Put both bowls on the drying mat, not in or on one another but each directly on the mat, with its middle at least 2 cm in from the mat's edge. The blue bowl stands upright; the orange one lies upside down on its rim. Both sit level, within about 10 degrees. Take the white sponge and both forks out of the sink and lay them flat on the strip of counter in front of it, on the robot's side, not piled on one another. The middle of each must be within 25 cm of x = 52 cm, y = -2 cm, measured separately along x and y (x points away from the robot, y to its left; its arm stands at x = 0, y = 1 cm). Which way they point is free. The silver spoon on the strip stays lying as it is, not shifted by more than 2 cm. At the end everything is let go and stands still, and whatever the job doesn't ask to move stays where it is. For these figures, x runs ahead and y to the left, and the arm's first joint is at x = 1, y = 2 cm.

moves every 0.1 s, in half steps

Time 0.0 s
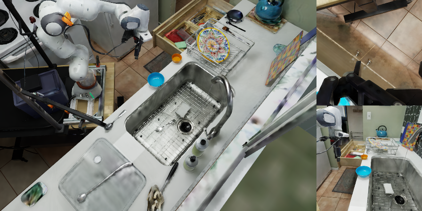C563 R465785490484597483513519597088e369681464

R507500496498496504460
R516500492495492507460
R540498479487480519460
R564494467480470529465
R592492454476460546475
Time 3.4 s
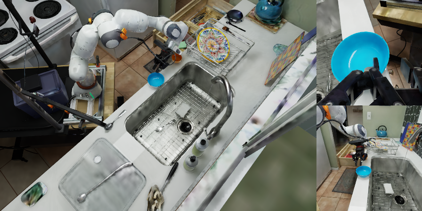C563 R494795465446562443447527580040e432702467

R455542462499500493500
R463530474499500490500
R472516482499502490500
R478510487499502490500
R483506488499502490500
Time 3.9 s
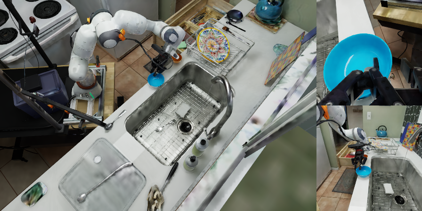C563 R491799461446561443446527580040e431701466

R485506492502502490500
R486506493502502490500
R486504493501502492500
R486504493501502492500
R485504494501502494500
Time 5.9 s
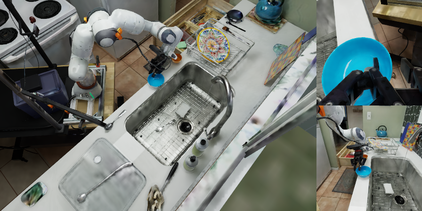C563 R489800460448564443448529580040e427698465

R504500502500500500460
R503500500500500500460
R501502502500500500464
R500502500500500500474
R500500500500500500483
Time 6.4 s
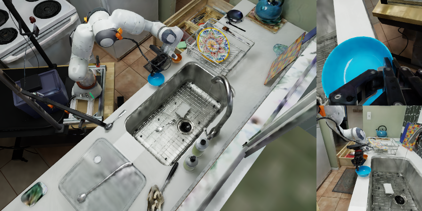C563 R489800460448564443448529580006e427698465

R500500500500500500493
R500500500500500500495
R500500500500500500495
R500500500500500500495
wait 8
R499486498
R499474496
R494446474
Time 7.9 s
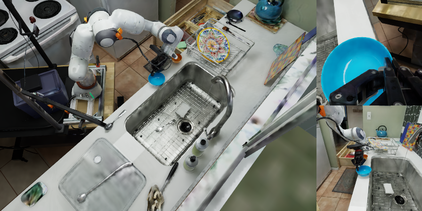C563 R490799460448564444448529581005e427697465

R487418453
R474404412498502501495
R466398378
R454416345498502501495
R444434323498500501495
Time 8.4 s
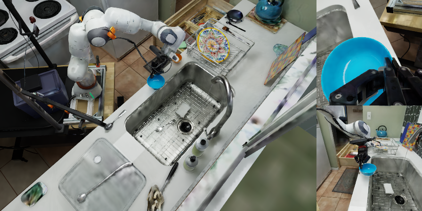C563 R488786444445565447453528583005e420692461

R439454314497500503495
R440470313
R443480316497496500495
R443484319497496500495
R442484322499496498495
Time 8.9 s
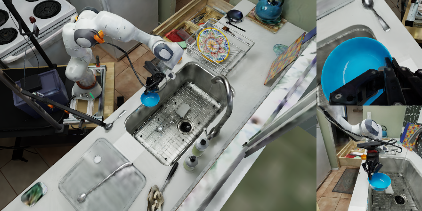C563 R480782410442564450457528586005e412688454

R445484322499496498495
R446484323498496501495
R448484325498496501495
R450488328498496501495
R453490328498496501495
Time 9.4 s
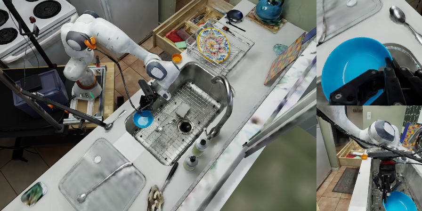C563 R471780376441565453461529588005e409687447

R457492327498496501495
R462494323498496504495
R468496321498496504495
R471498318
R474500316498496504495
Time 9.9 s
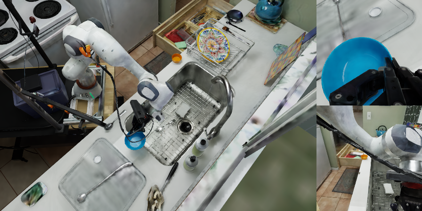C563 R461780344440566454464529589005e411690438

R474500316498494504495
R476504315499494506495
R476506312498492507495
R478522321498492507495
R481536328498492507495
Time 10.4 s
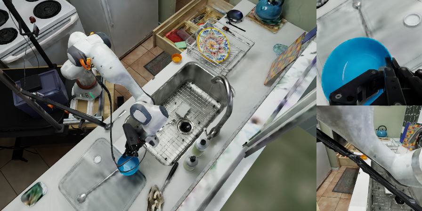C563 R454783312440566455465529589005e417698426

R487558360498492507495
R495574385498492507495
R503572425498492507495
R509564451498492507495
R511540470497492505495
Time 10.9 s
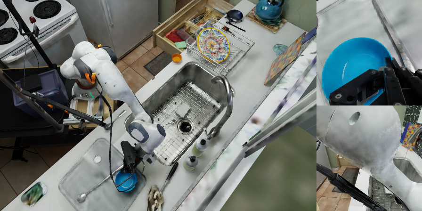C563 R451798297439566455464528589005e422709415

R512520480497494503495
R507504484497494503495
R504506489497494503495
R502506490497494503495
R502506490497494503495
R502506490497494503495
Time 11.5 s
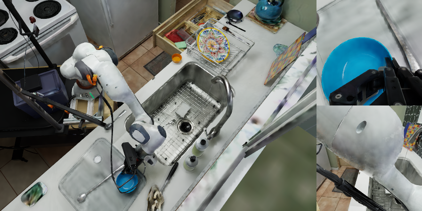C563 R452799296440565454464529589005e424711414

R502506490497494503495
R502506493500496503521
R500506497500498503521
R500504500500498503520
R499498498498498501510
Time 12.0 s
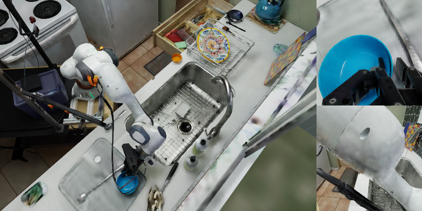C563 R452801295440564453461528588026e424711413

R499488498
R500488500
R500488503
R500488503
R500490503
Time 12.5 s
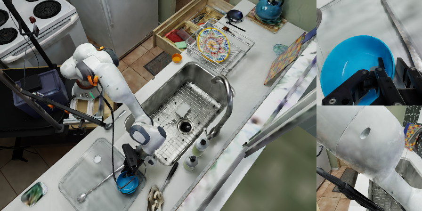C563 R453801294440564452461529587026e424712413

R498490504
R498494504
R497498505
R497502505
R497502505
R497502505
R497502505
R497502505
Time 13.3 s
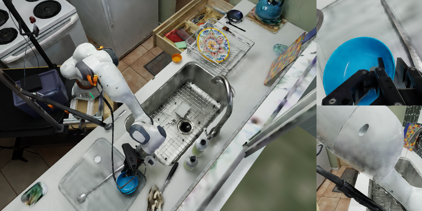C563 R453800294440564452461529587026e424711414

R498500504
hold
hold
hold
R501488504
R505476506
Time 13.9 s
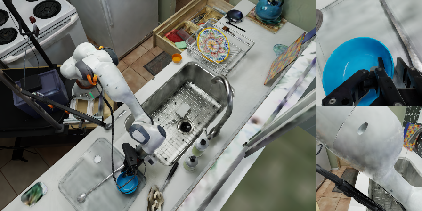C563 R453799294440564452461530587026e424710415

R516448523
R528424539
R546410571500500497500
R561406595498498494500
R568424623493498485500
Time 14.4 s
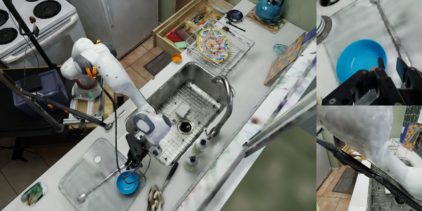C563 R461785304441563450461533586026e422704421

R571444641486498477500
R568464654480498467540
R564474658475496461540
R559482659473494452540
R558486657472492448540
